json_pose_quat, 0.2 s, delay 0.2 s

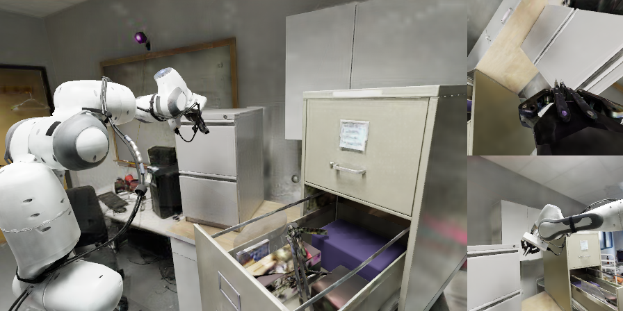R 672 141 615, 70 9 -71, 45 72 54, 10. Camera -150 -576 768, 80 55 -25, 56 -83 -4
{"arm": {"position": [0.672, 0.141, 0.615], "rotation": [0.337, 0.329, 0.863, 0.183], "gripper": 0.010}}

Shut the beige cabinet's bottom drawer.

{"arm": {"position": [0.591, 0.090, 0.589], "rotation": [0.298, 0.312, 0.888, 0.160]}}
